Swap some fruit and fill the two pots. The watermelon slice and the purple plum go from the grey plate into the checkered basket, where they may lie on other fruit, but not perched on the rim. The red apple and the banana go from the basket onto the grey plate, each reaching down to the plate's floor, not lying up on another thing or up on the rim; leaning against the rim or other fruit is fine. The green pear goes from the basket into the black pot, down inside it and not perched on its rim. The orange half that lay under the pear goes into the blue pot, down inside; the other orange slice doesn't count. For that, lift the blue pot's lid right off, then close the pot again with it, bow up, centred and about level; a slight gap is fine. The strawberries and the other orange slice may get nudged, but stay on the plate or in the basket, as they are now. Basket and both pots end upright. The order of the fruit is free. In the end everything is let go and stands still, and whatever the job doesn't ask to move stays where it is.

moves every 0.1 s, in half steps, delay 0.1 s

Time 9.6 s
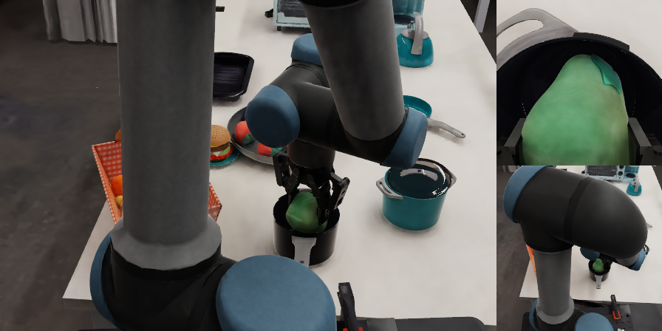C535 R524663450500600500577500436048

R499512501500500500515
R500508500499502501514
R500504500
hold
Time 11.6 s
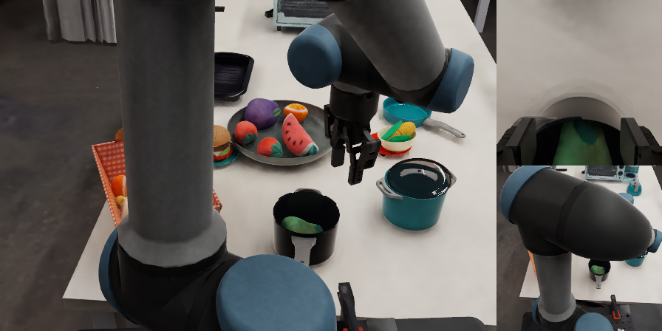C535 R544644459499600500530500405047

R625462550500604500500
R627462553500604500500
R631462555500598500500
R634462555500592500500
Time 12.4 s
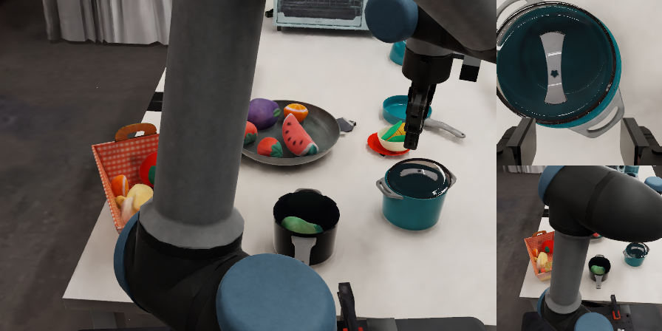C535 R573636471499600500459500409047

R528492510500510500500
R514496504
R507498502
hold
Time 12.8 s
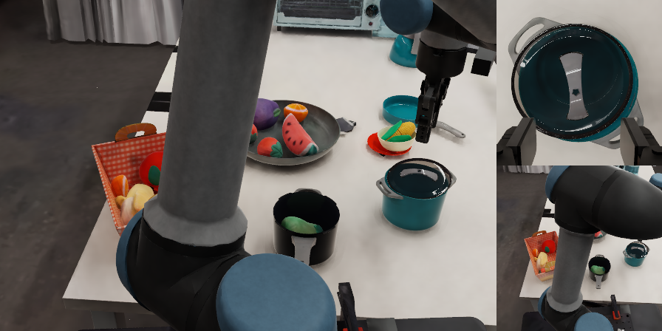C535 R576635473499600500455500411047

hold
hold
hold
hold
R493524498505494490483
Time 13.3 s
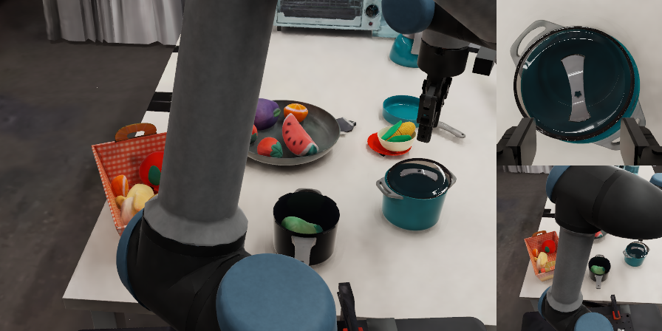C535 R576635473499600500455500411047

R490550498507488481483
R490576498510484469483
R492596499512480462490
R496600498510482469493
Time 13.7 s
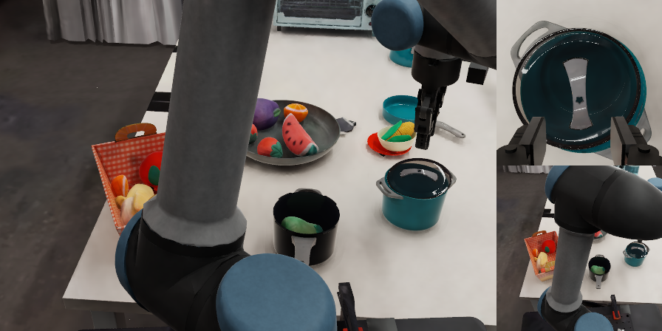C535 R576641473508600504459506409030

R500596500507488478500
R503582500505492488500
R504568502502496493500
R503548500
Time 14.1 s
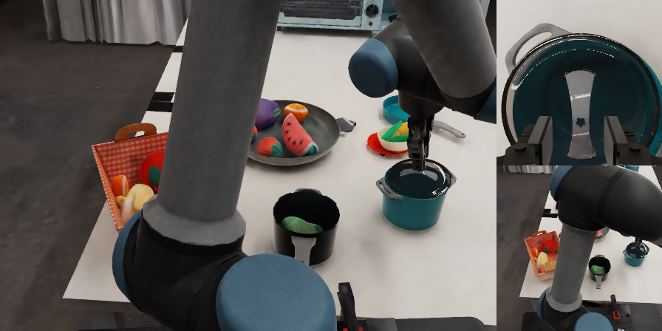C535 R576652473516598507465513407030

R500530500
R500518500
R497510500
R497506500
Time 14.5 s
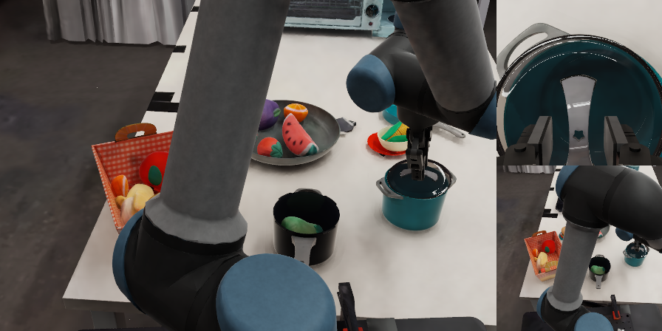C535 R576656473517598508465513407030

R497504500
hold
R500502500500500500470
R500500500500500500470
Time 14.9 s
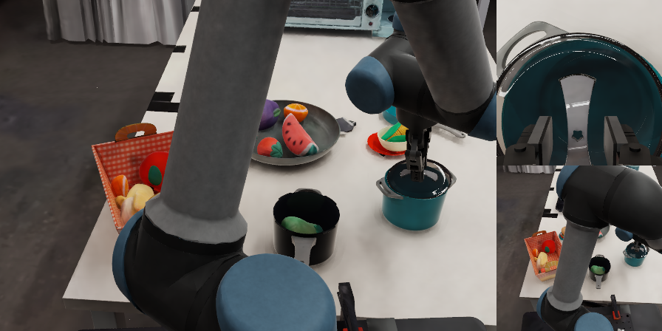C535 R576656473517598507465513407030

R500500500500500500470
hold
R500498500500500500481
R500498500500500500488
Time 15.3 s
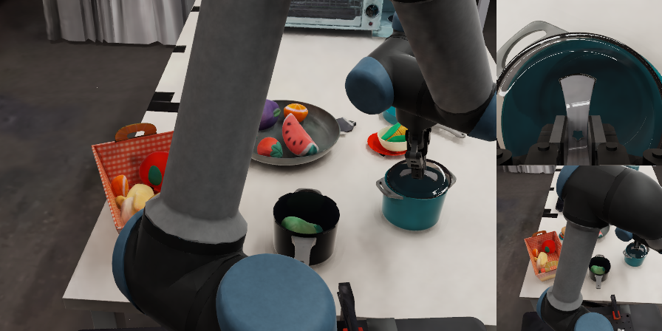C535 R576656473517598507465513407012

R500498500500500500488
R500488500500500500488
R500478500
R494460502
R491444505
R475432514501500501490
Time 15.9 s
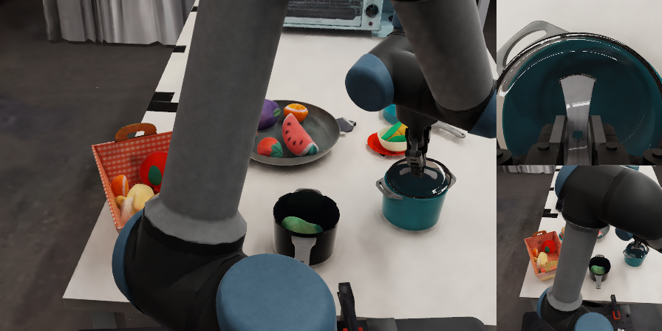C535 R576655473517598507465513407012

R460424522500500503490
R433432536498500507490
R409444548497500508490
R384466560495500512490
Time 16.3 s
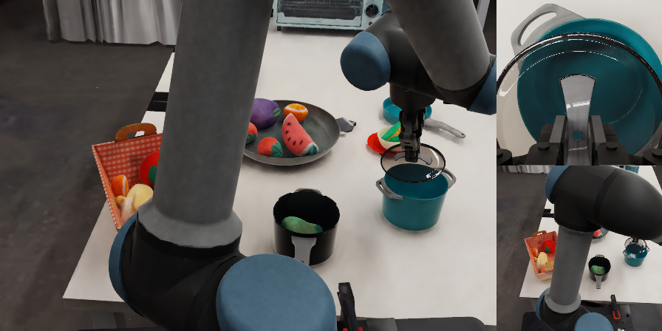C535 R570646476515599506465511407012

R366486568495500515490
R352520575493500519490
R344552577492500521490
R369588566493500519490
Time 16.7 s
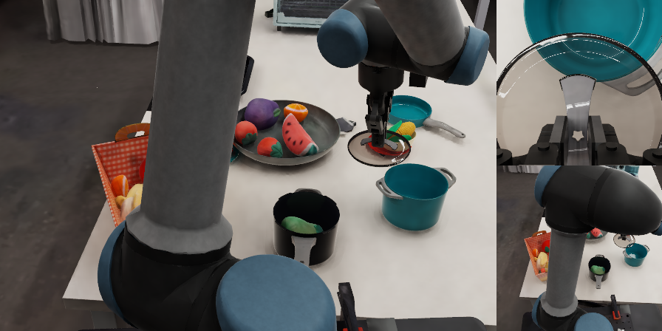C535 R554646484508600504465506407012

R393616552492500518490
R429620534494500514490
R456614523496500511490
R477584513498500507490
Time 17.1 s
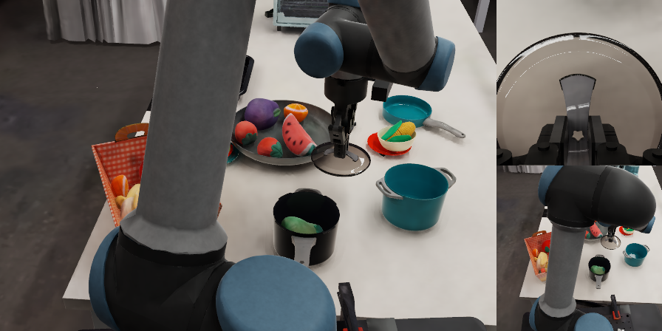C535 R541659489501600500465501406012

R488554508
R494530505
R497516503
R499508501
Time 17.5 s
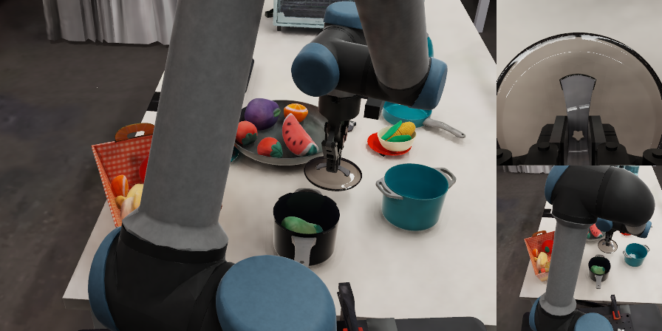C535 R540666490500600500465500406012

R499504501
hold
hold
hold
